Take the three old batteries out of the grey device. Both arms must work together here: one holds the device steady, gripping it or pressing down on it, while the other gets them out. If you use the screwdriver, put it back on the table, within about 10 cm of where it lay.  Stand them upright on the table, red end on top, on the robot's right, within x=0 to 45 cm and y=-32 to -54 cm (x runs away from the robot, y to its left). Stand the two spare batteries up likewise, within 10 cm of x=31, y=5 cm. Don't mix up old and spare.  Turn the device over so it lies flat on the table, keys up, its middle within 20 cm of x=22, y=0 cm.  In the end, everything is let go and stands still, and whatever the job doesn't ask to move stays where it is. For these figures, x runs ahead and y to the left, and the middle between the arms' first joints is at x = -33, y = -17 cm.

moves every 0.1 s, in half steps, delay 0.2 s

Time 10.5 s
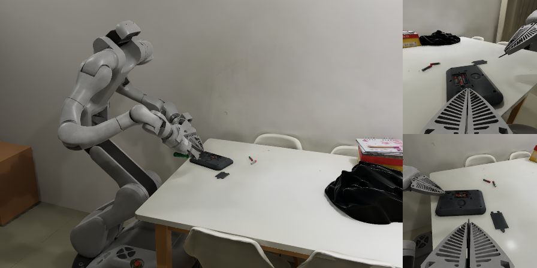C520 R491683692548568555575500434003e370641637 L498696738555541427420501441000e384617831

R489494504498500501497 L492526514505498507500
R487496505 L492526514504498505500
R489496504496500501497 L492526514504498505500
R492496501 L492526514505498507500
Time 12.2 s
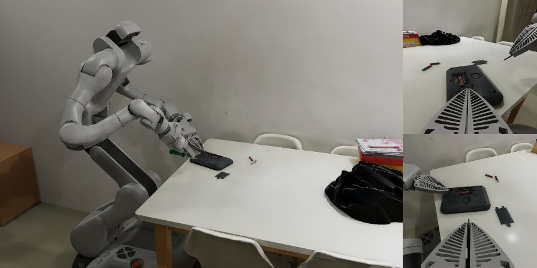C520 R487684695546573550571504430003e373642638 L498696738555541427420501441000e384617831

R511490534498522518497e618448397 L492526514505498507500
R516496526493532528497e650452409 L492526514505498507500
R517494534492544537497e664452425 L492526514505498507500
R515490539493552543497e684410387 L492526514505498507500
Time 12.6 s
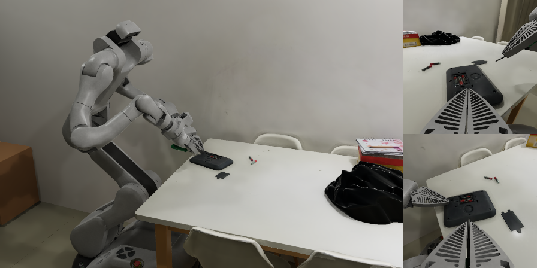C520 R490682704548572550564511424003e383645640 L498696738555541427420501440000e384617831

R513488542493560551497e719338342 L492526514504498505500
R510498522489572562497e758268326 L492526514504498505500
R511524479483584575497e781220343 L492526514505498507500
R517556425472598585497e787188381 L492526512505498507500
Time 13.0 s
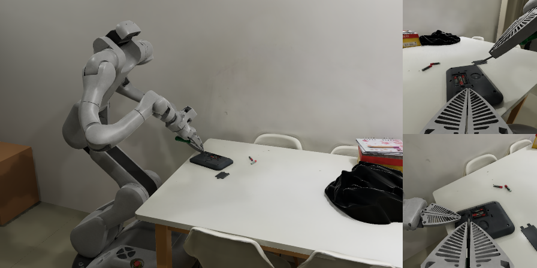C520 R494675725547568555562519424003e398640632 L498696738555541427420501440000e384617831

R521586366461594580497e732212408 L492526514505498507500
R527604324452586567497e678242428 L492526514504498505500
R537600305448574551497e627280447 L492526514504498505500
R546568325457556529497e583326465 L492526514505498507500
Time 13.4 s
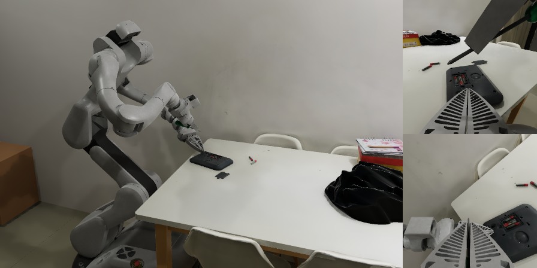C520 R491670743538573557547538420003e425620621 L498696738555541427420501440000e384617831

R558518404475546518497e577390506 L492526514505498507500
R555482503493538515497 L492526514505498507500
R530486553501532519497 L492526514505498507500
R523494556501532521497e580454573 L492526514504498505500
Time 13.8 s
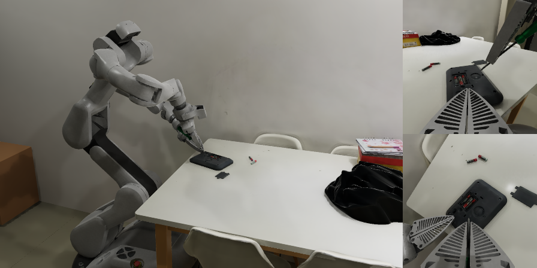C520 R495681722533590528508526404004e442595618 L498696738555541427420501440000e384617831

R527498550501532519497 L492526514504498505500
R533510537501526515497 L492526514505498507500
R527522522502520512497 L492526512505498507500
R519528512502516512497e521486528 L492526514505498507500
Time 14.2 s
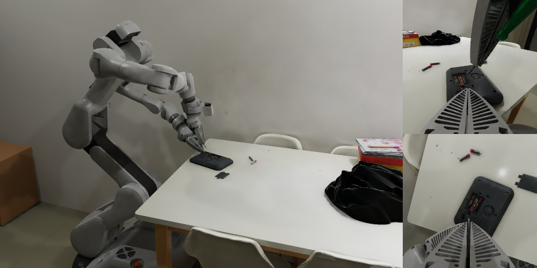C520 R499681732524595522483526405004e456589630 L498696738555541427420501440000e384617831

R512520508501512508497e518472519 L492526514504498505500
R521508505501508502497 L492526514504498505500
R517510505501506502497 L492526514505498507500
R510514503501504504497 L492526512505498507500
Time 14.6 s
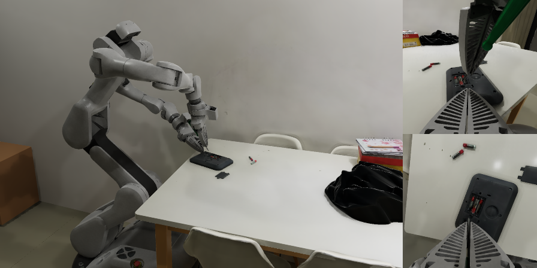C520 R502685734520596520472525407004e460588636 L498696738555541427420501440000e384617831

R504514505501504504497 L492526512505498507500
R501510504e504492505 L492526514504498505500
R501510504e504490505 L492526514504498505500
R511506502 L492526514505500507500
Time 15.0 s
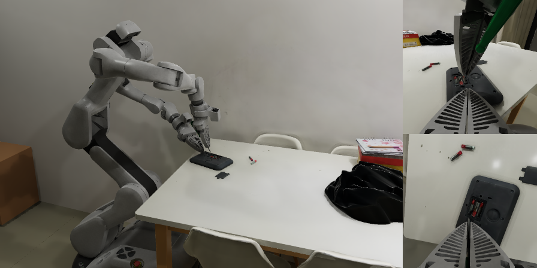C520 R504687734519596520470525408004e461588638 L498696738555541427420501440000e384617831

R510508503 L492526514505498507500
R505508502 L492526512505498507500
R501506504 L492526514505498507500
R501504504 L492526514504498505500
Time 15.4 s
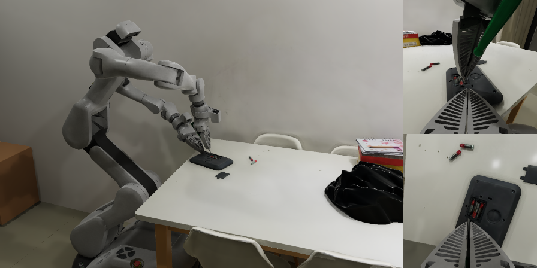C520 R505689734519596520469525408004e461587638 L498696738554541427419501441000e384617831

L492526514504498505500
L492526514504498505500
L492526514505498507500
L492526512505498507500
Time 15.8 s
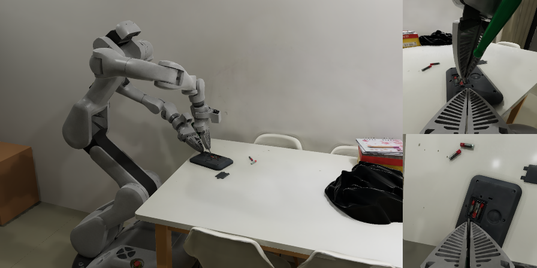C520 R505689734519596520469525408004e461587639 L498696738554541427419501441000e384617831

L492526512505498507500
L492526514505498507500
L492526514504498505500
R499502498 L492526514504498505500
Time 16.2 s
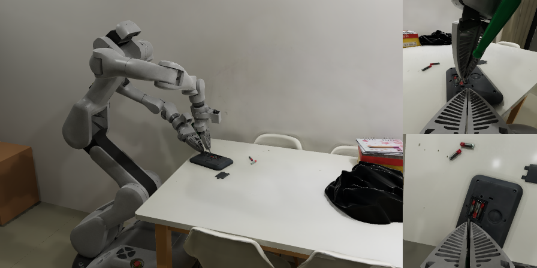C520 R505689735519596520469525408004e461588639 L498696738554541427419501441000e384617831

R499506498 L492526514505498507500
R499506498 L492526514505498507500
R501506497 L492526514505498507500
R504506499 L492526514504498505500
R504506499 L492526514504498505500
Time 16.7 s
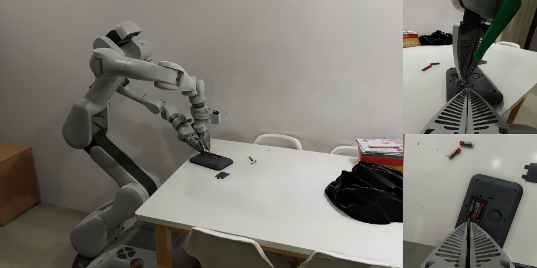C520 R505690734519596520469525408004e461588639 L498696738554541427419501441000e384617831

R503506497 L492526514505498507500
R501508497 L492526514505498507500
R500510496 L492526514505498507500
R502510493 L492526514505498507500
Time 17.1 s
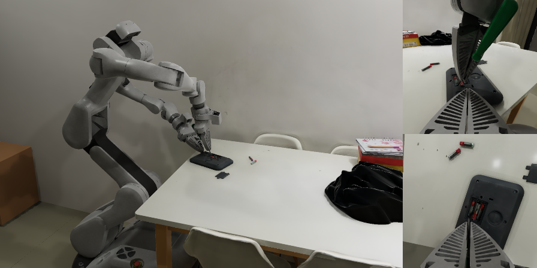C520 R506691734519596520469526408004e461588639 L498696738554541427419501441000e384617831

R502508493 L492526514504498505500
R502504495 L492526514504498505500
R504504494 L492526514505498507500
R506502493 L492526512505498507500
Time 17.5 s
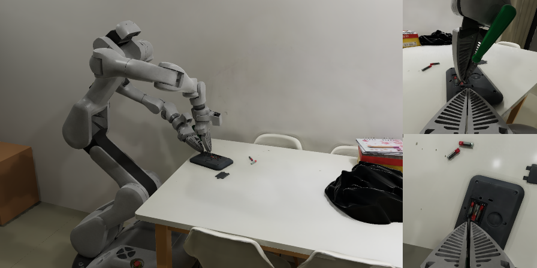C520 R506692734519596520469525408004e461589639 L498696738554541427419501441000e384617831

R507500491 L492526512505498507500
R509500490 L492526514504498505500
R509494490 L492526514504498505500
R508490488 L492526514505498507500
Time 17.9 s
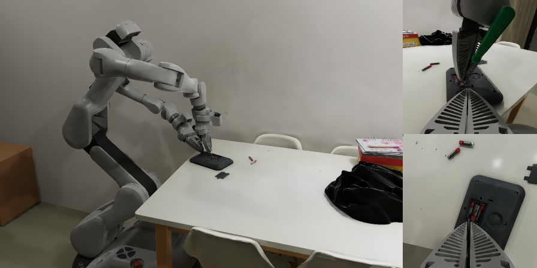C520 R507692734518596521470526408004e461589638 L498696738554541427419501441000e384617831

R511486490 L492526512505498507500
R511484490 L492526514505498507500
R513482489 L492526514504498505500
R513480489 L492526514504498505500
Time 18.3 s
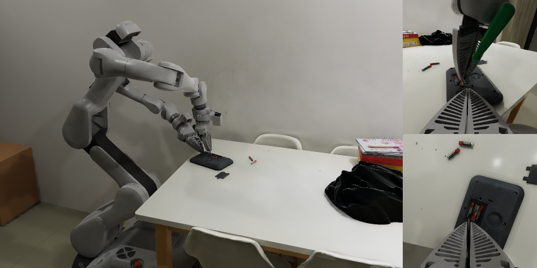C520 R507691734518596521469526408004e461588638 L498696738554541427419501441000e384617831

R515478488 L492526514505498507500
R517478487 L492526514505498507500
R518480485 L492526514505498507500
R518480485 L492526514504498505500
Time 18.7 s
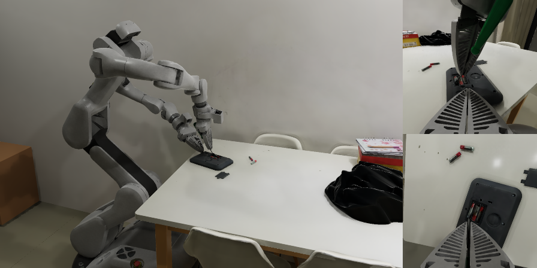C520 R508688733518596521469526408004e461587637 L498696738554541427419501441000e384617831

R519482482 L492526514504498505500
R523484481 L492526514505498507500
R522486479 L492526514505498507500
R524488478 L492526514505498507500
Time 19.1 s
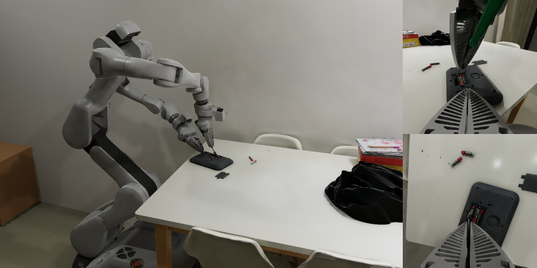C520 R509685732518596521470526408004e461585637 L498696738554541427419501441000e384617831

R523492476 L492526514505498507500
R523494476 L492526514504498505500
R523496475 L492526514504498505500
R523500475 L492526514505498507500
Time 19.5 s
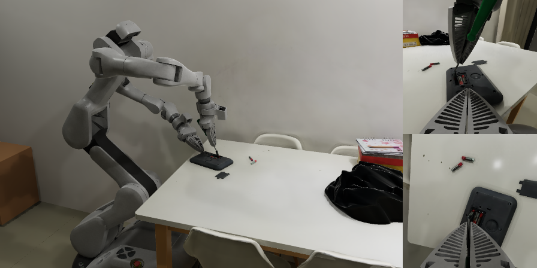C520 R512683730518596521470526408004e461584636 L498696738554541427419501441000e384617831

R516502479 L492526514505498507500
R511504483 L492526514505498507500
R506500487 L492526514504498505500
R501494491 L492526514504498505500
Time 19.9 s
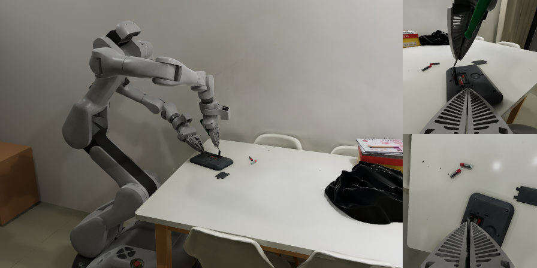C520 R516682727519596521469526409004e460583635 L498696738554541427419501441000e384617831

R502484493 L492526514505498507500
R502472495 L492526514505498507500
R503476497 L492526514505498507500
R499488498 L492526514505498507500
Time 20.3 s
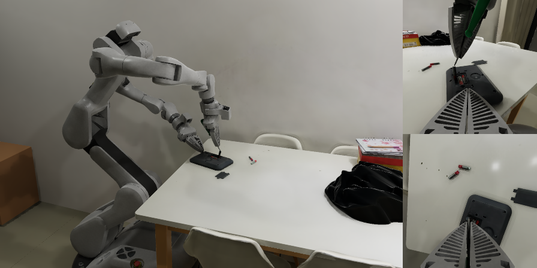C520 R517681726519596520469525408004e460582635 L498696738554541427419501441000e384617831

R497496499 L492526514505498507500
L492526514504498505500
L492526514504498505500
L492526514504498505500
L492526514505498507500
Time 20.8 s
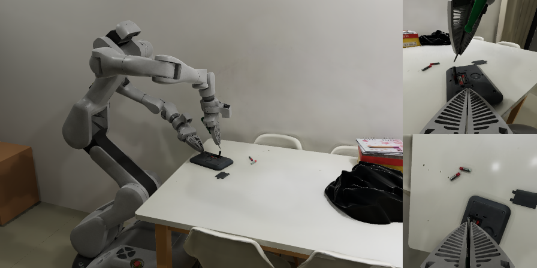C520 R517679726519596520469525408004e460581635 L498696738554541427419501441000e384617831

L492526514505498507500
L492526514505498507500
L492526514505498507500
L492526514505498507500
R501500497497484497497 L492526514504498505500
R500500496495468493497 L492526514504498505500
R504500492494462489497 L492526514505498507500
R503500490492464490497 L492526514505498507500
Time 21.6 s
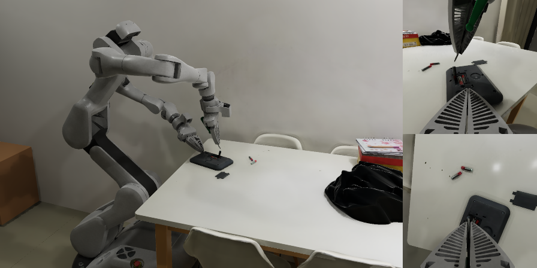C520 R516679725519596520476524406004e460580634 L498696738554541427419501441000e384617831

R503500490493464492497 L492526514505498507500
R504500492493462492497 L492526514505498507500
R503502490492462490497e505468509 L492526514504498505500
R501502491492462490497e505466509 L492526514504498505500
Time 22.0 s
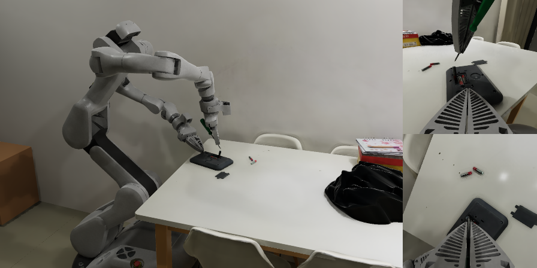C520 R516679724519596521503521402004e461577634 L498696738554541427419501441000e384617831

R505496492492460490497 L492526514505498507500
R504498492493462492497 L492526514505498507500
R501502491493462492497 L492526514505498507500
R500502489493462492497 L492526514504498505500
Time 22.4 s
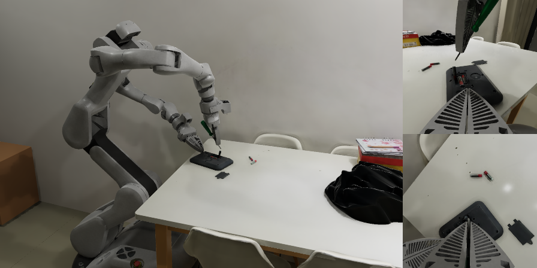C520 R517679723520596521531515406004e461572636 L498696738554541427419501441000e384617831

R498502490491462493497 L492526514504498505500
R498502490491462493497 L492526514505498507500
R499500492493462492497 L492526514505498507500
R500500494493464492497e499508498 L492526514505498507500
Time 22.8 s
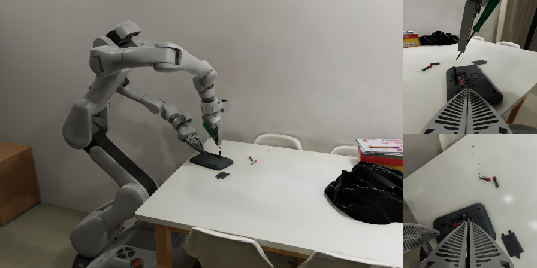C520 R517679721520596522556507417004e462570637 L498696738554541427419501441000e384617831

R498500494493464492497e499510498 L492526514505498507500
R491506493493462494497 L492526514505498507500
R491506493493462494497 L492526514504498505500
R493502494493462494497 L492526514504498505500
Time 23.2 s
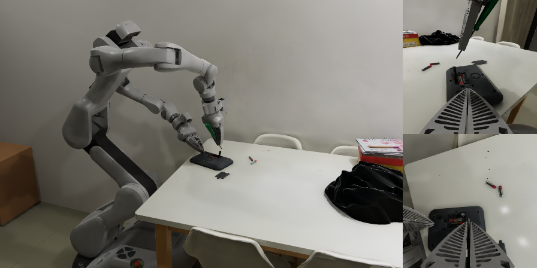C520 R518678720521595522573499432004e462570637 L498696738554541427419501441000e384617831

R495500493493462492497 L492526514504498505500
R494502489491462493497 L492526514505498507500
R495502491493462492497 L492526514505498507500
R496500495493462492497e495492491 L492526514505498507500
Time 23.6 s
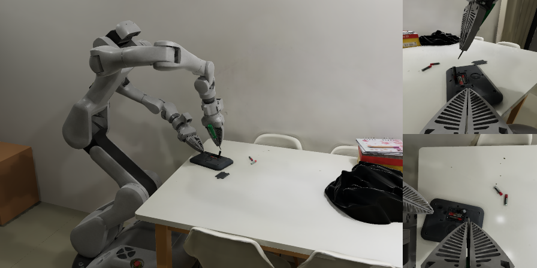C520 R517679718520595523590491458004e462568636 L498696738554541427419501441000e384617831

R496500495493464492497e495492491 L492526514505498507500
R494502496493464494497 L492526514505498507500
R495502493493462494497 L492526514504498505500
R499498496493462492497 L492526514504498505500
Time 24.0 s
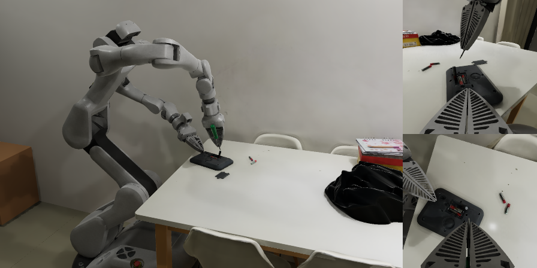C520 R518679717521595523597484481004e461566635 L498696738554541427419501441000e384617831

R499500496493462492497 L492526514505498507500
R497502497493462492497 L492526512505498507500
R497504497493462492497 L492526514505498507500
R496504500493460492497e495496493 L492526514505498507500
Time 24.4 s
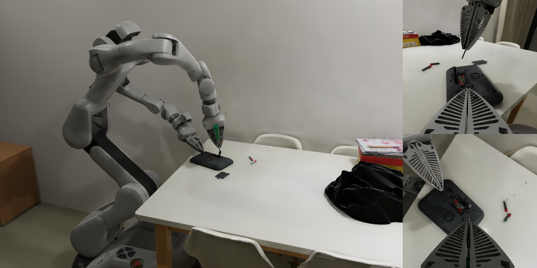C520 R518679715520595523597477511004e459562634 L498696738554541427419501441000e384617831

R496510501493460492497e499502496 L492526514504498505500
R492518503493462494497 L492526514504498505500
R495526508493464494497 L492526514505498507500
R500524513493470494497 L492526512505498507500
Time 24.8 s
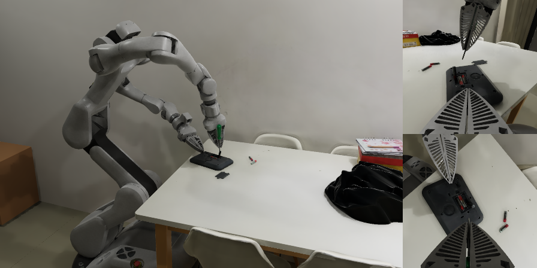C520 R517680715520595524588472538004e459560633 L498696738554541427419501441000e384617831

R500524511494476496497 L492526514505498507500
R496522508497484497497 L492526514504498505500
R496520506497488499497 L492526514504498505500
R498518505497492499497 L492526514505498507500
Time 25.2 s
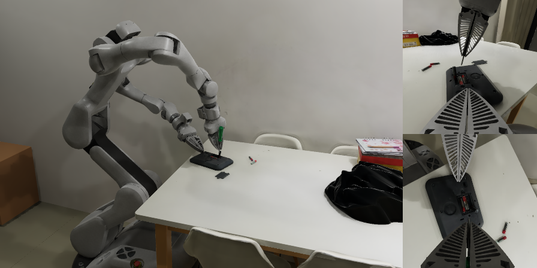C520 R518684718519595524578470555004e460560635 L498696738554541427419501441000e384617831

R499516503497494499497 L492526512505498507500
R498514501 L492526514505498507500
R501514502 L492526514504498505500
R501514502 L492526514504498505500
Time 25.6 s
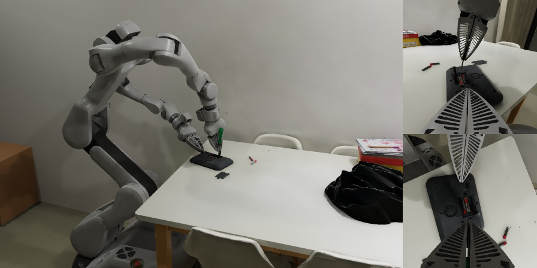C520 R517686719519595524575470560004e461562637 L498696738554541427419501441000e384617831

R501514502 L492526514505498507500
R501510497e501514497 L492526512505498507500
R502506495e499512496 L492526514505498507500
R500504496 L492526514505498507500
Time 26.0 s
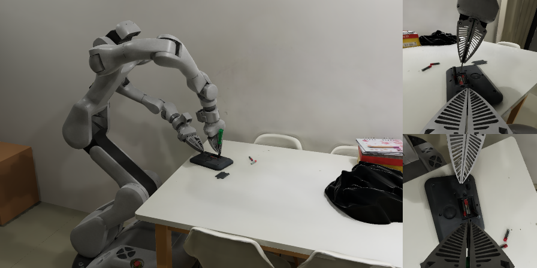C520 R517688720519595524574470560004e462563638 L498696738554541427419501441000e384617831

R499504496 L492526514504498505500
R499504498 L492526514504498505500
L492526514505498507500
L492526514505498507500
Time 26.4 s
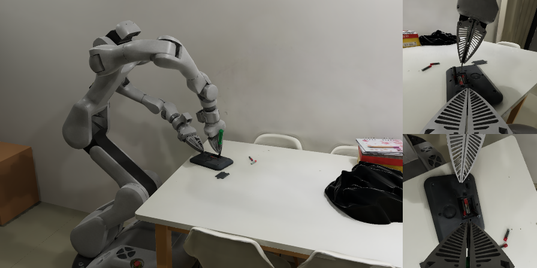C520 R517688720519595524574470560004e462564637 L498696738554541427419501441000e384617831

L492526514505498507500
L492526514504498505500
L492526514504498505500
R502502506 L492526514505498507500
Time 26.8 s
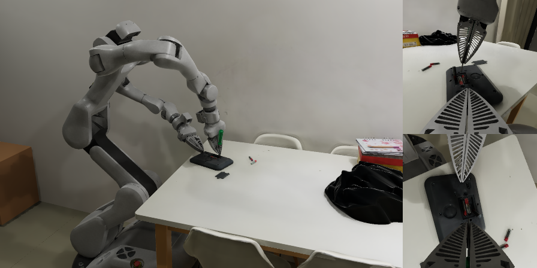C520 R517689720519595524574470560004e462564637 L498696738554541427419501441000e384617831

R507506512 L492526512505498507500
R503508509 L492526512505498507500
R498508505 L492526514505498507500
R497506503 L492526514504498505500
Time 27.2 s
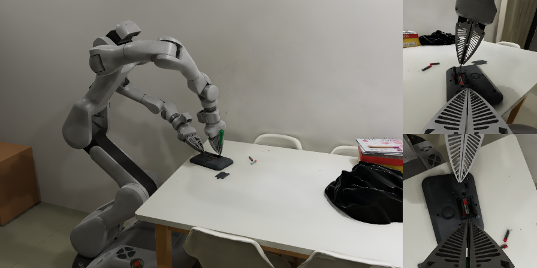C520 R518689721519595524574470560004e462565638 L498696738554541427419501441000e384617831

R497506503 L492526514504498505500
R499506503 L492526514505498507500
R499506503 L492526514505498507500
R497508503 L492526514505498507500
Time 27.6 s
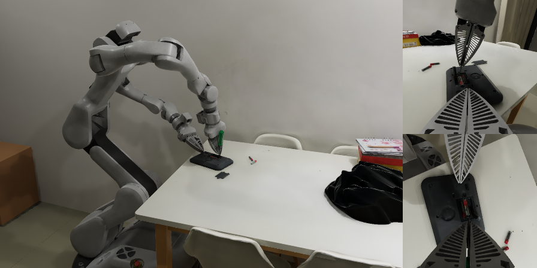C520 R518690721519595524574470560004e463566639 L498696738554541427419501441000e384617831

R495510504 L492526514504498505500
R491510503 L492526514504498505500
R489508504 L492526514505498507500
R489506504 L492526512505498507500
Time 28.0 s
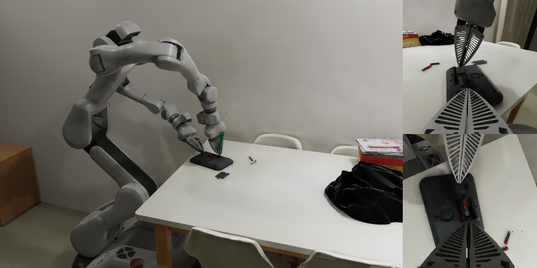C520 R518691722519595524574470560004e463566639 L498696738554541427419501441000e384617831

R491504505 L492526512505498507500
R489502506 L492526514505498507500
R488500509 L492526514504498505500
R488496509 L492526514504498505500
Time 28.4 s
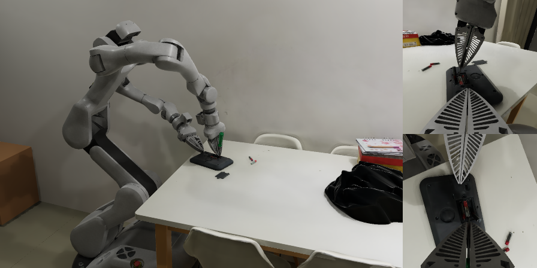C520 R517692722520595523574470560004e463567639 L498696738554541427419501441000e384617831

R486490509 L492526514505498507500
R486488509 L492526512505498507500
R488488509 L492526512505498507500
R488486509 L492526514504498505500
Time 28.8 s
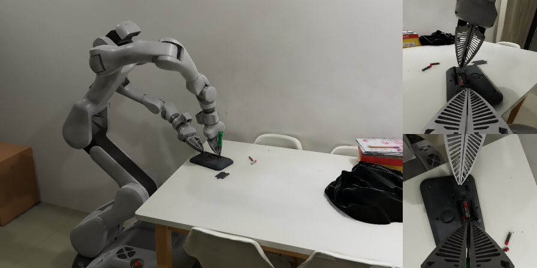C520 R517691722520595523574470560004e463566639 L498696738554541427419501441000e384617831

R488484509 L492526514504498505500
R486482507 L492526514505498507500
R484482508 L492526512505498507500
R484482508 L492526512505498507500
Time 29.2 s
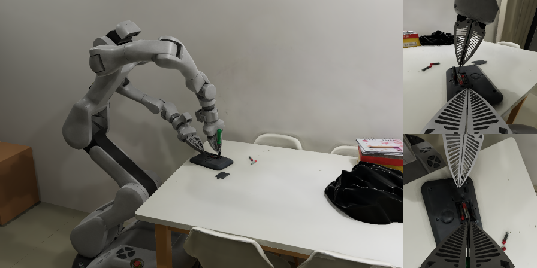C520 R516688723520595523574470560004e463564639 L498696738554541427419501441000e384617831

R483484511 L492526514504498505500
R483486511 L492526514504498505500
R483486511e499500496 L492526514505498507500
R481490511e499502496 L492526512505498507500
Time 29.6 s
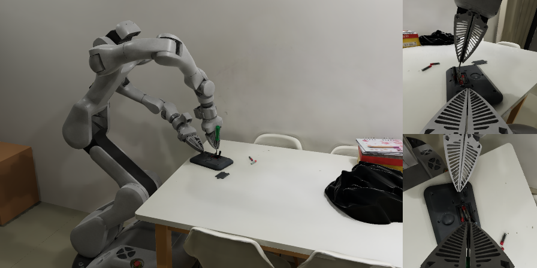C520 R514685725519595524574470560004e462562639 L498696738554541427419501441000e384617831

R482494509 L492526512505498507500
R480496509 L492526514504498505500
R477496513 L492526514504498505500
R478498515 L492526514505498507500
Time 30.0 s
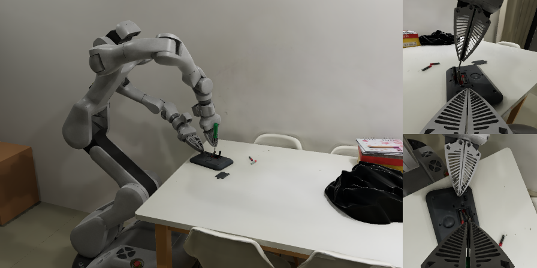C520 R512683727520595524574470560004e462562639 L498696738554541427419501441000e384617831

R478502515 L492526512505498507500
R481502511 L492526514505498507500
R480504509 L492526514505498507500
R488498507 L492526514504498505500
